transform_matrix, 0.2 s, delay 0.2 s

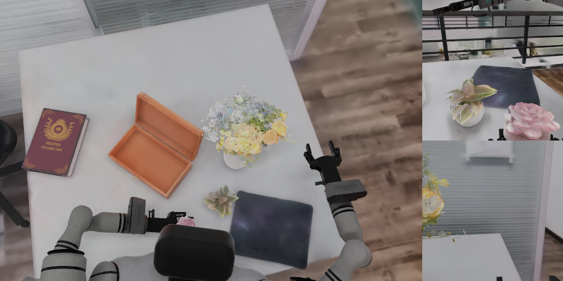R 426 -335 211, 94 23 -25, 24 -97 2, 64. L 171 32 65, 10 -91 -41, -99 -11 0, 51. Camera 32 -36 1234, 35 2 -94, 11 -99 2
right matrix: 0.242 0.240 0.940 0.426 0.083 -0.970 0.227 -0.335 0.967 0.023 -0.255 0.211; gripper: 0.064
left matrix: 0.047 -0.994 0.096 0.171 -0.405 -0.106 -0.908 0.032 0.913 0.004 -0.408 0.065; gripper: 0.051

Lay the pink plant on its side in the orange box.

left matrix: 0.026 -0.996 0.087 0.174 -0.436 -0.090 -0.895 0.038 0.899 -0.015 -0.437 0.071; gripper: 0.010
